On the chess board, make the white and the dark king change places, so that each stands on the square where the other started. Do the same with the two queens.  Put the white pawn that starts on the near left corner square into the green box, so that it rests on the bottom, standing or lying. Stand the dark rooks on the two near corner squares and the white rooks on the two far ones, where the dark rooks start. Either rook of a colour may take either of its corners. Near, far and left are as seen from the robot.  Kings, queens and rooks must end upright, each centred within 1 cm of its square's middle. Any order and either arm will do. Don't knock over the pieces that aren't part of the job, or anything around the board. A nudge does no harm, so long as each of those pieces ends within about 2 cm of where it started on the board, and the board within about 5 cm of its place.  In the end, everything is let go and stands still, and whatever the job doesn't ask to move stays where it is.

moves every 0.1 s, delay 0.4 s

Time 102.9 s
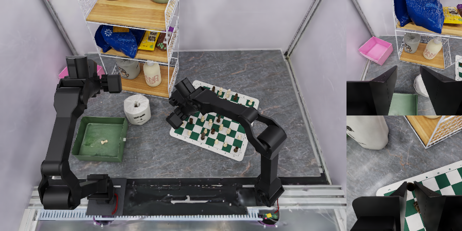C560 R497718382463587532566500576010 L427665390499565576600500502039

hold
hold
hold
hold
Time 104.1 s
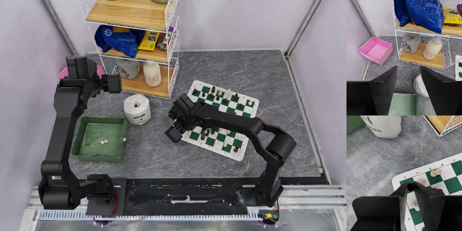C560 R497722371463587532566500575010 L427665390499565576600500502039

R501507500
R501506500
R501506500
R500504500
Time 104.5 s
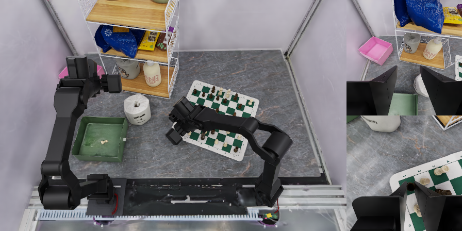C560 R497727371463587532567500575010 L427665390499565576600500502039

R500502500500500500517
R500502499500500500517
R500501500500500500511
hold
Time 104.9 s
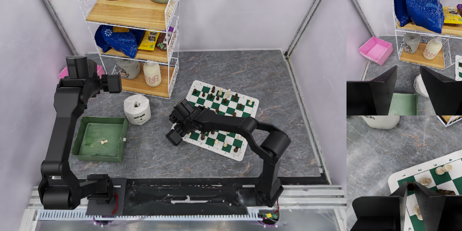C560 R497729371463587533567500575010 L427665390499565576600500502039

hold
hold
hold
R500496500
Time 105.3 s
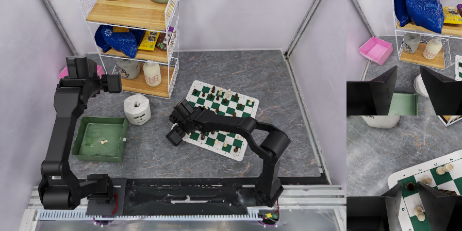C560 R497729371463587533567500575027 L427665390499564576600500502039

R500492500
R500487500
R499485499
R500484500
R500485500
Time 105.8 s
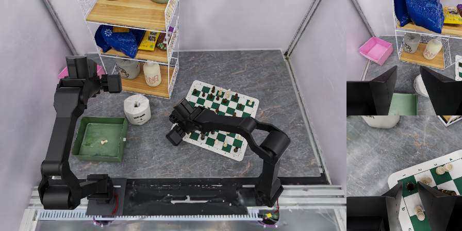C560 R497728371463587532567500575027 L427665390499564576600500502039

R500488500
R500493500
R500498500
hold
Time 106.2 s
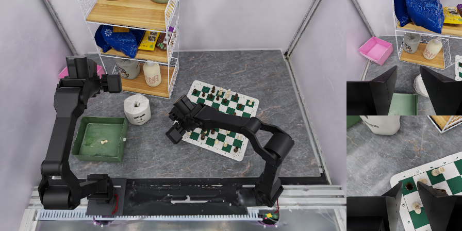C560 R497722371463587532567500575027 L427665390499564576600500502039

hold
hold
R504500519
R514503553501498500500
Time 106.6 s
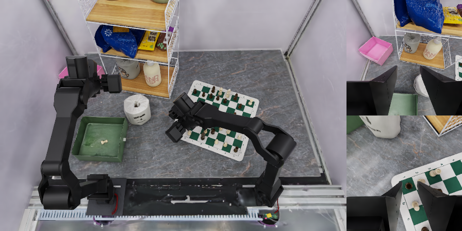C560 R497720371463587532567500575027 L427665390499565576600500502039

R520504562501497500500
R512502535
R502501507
R498501497
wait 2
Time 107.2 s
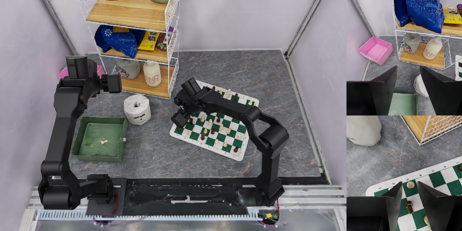C560 R503721389462587533565499576027 L427665390499565576600500502039

R500507499
R501513500
R500514500
R500512500
R500510500
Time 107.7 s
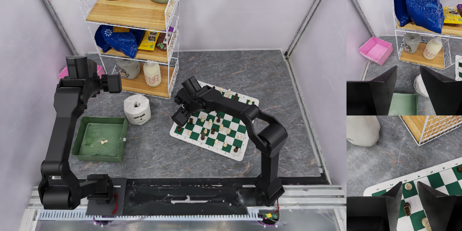C560 R502722389462587532565500576027 L427665390499565576600500502039

R500507499
R500506499
R499504499500499500490
R500504500499500500490
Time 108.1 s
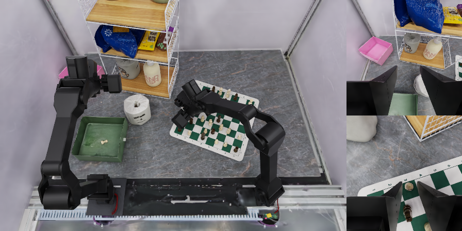C560 R502727389462587532565500576027 L427665390499565576600500502039

R499502500500500500489
R499501500500500500493
hold
hold
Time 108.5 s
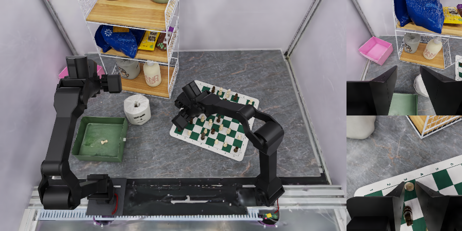C560 R502729389462587532565500576015 L427665390499565576600500502039

hold
hold
R500496500
R500492500
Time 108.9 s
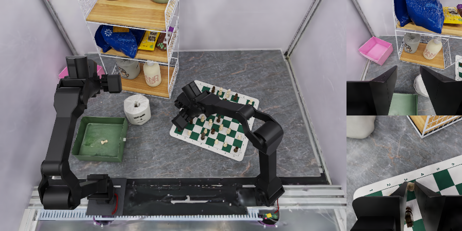C560 R502729389462587532565500576010 L427665390499564576600500502039

R501487500
R500486500
R500484500
R500486500
R500493500
R500497500
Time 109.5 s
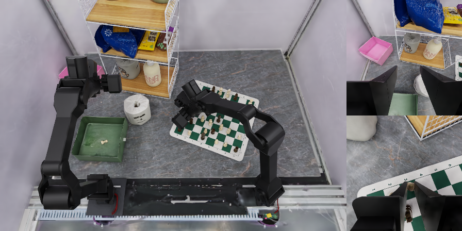C560 R502726389462587532565500576010 L427665390499564576600500502039

hold
hold
hold
R501499503
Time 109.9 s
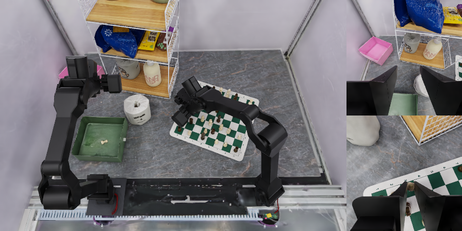C560 R502722389462587532565500576010 L427665390499564576600500502039

R503498513
R506495528500502500500
R509493540500503500500
R514492547500504500500
R519492551500504500500
R524493552501504500500
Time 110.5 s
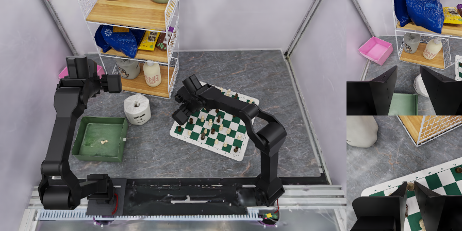C560 R503721394462587532565500576010 L427665390499564576600500502039

R528495550501504500500
R529497544500504500500
R527497537500504500500
R522498527
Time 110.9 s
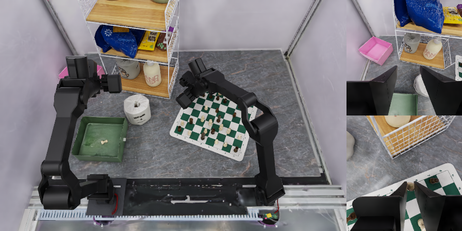C560 R510719413464587534570500572010 L427665390499564576600500502039

R512498516
R505499506
hold
hold
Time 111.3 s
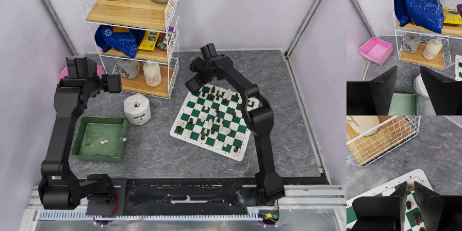C560 R520718428466587536573500568010 L427665390499564576600500502039

hold
hold
hold
hold
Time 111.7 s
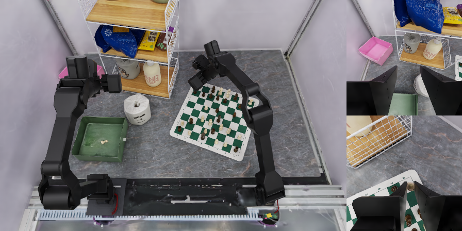C560 R522718430466587536573500568010 L427665390499564576600500502039

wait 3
R500507500
R499513500
R499515500
R500516500
R500514501
R499516500
R500510500
R500507500
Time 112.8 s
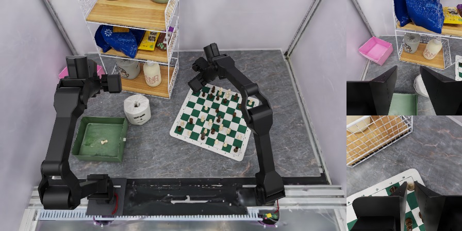C560 R522723430466587536573500568010 L427665390499564576600500502039

R500505500
R500505500
R500504501
R500502501500501500517
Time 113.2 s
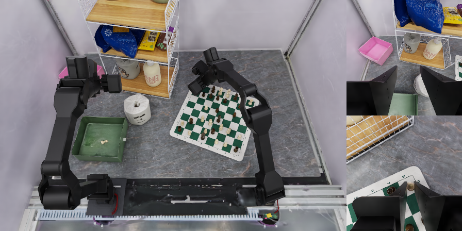C560 R522727430466587536573500568010 L427665390499564576600500502039

R500501500500501500517
R500500500500500500511
hold
hold
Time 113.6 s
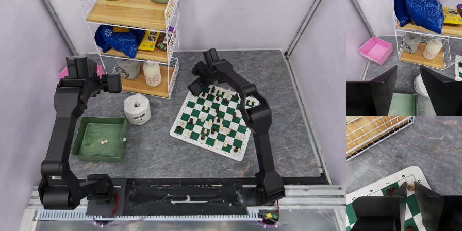C560 R522729430466587536573500568016 L427665390499564576600500502039

hold
hold
R500496500
R499493499
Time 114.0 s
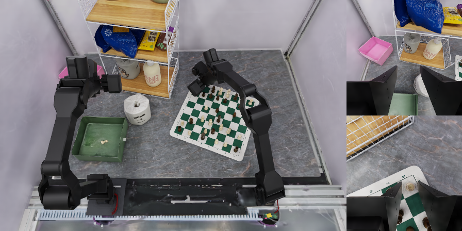C560 R522729430466587536573500568027 L427665390499564576600500502039

R500488500
R501486500
R500484500
R499484499
R500483500
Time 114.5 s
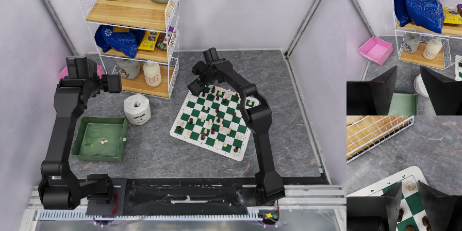C560 R522727430466587536573500568027 L427665390499564576600500502039

R501484501
R501490501
R501496500
hold
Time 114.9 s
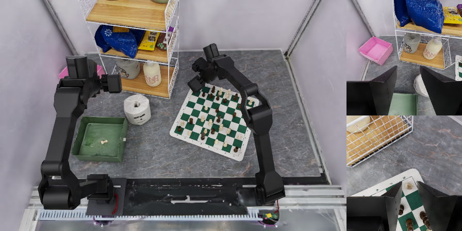C560 R522720430466587536573500568027 L427665390499565576600500502039

hold
hold
hold
R503496500
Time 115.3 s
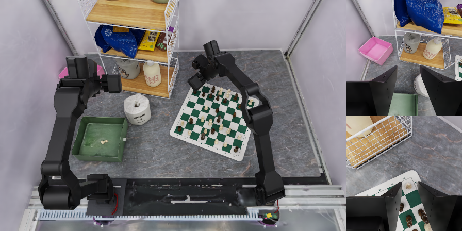C560 R522718430466587536573500568027 L427665390499565576600500502039

R509488499501503500500
R519475498503506501500
R528464494505509501500
R536457490505512501500
R542451486506514502500
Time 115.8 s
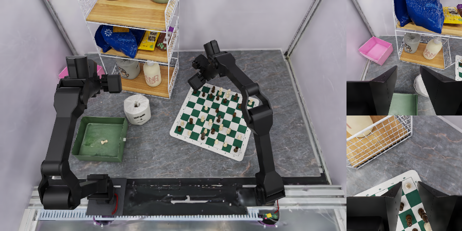C560 R523717430466587536573500568027 L427665390499565576600500502039

R547448480507516502500
R550448473507517502500
R550450467508517503500
R550454461509517503500
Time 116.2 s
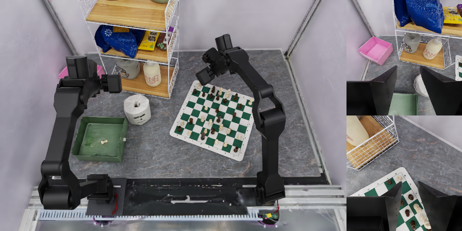C560 R534702427470584546582497557027 L427665390499565576600500502039

R549461458508518503500
R544466456508517503500
R539472457508516503500
R534479459507515502500
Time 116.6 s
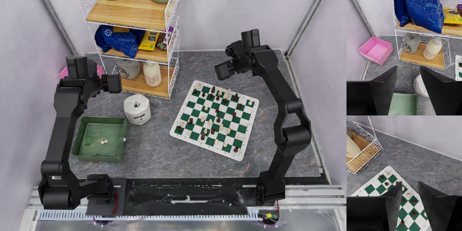C560 R554681417480577560593496537027 L427665390499565576600500502039

R528484463506513502500
R522489469505510502500
R515494477504507501500
R510497486503505500500
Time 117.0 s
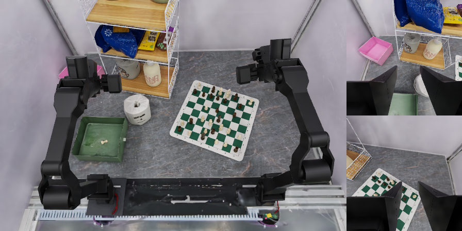C560 R571667400492569572599497514027 L427665390499565576600500502039

R504499494
hold
hold
hold
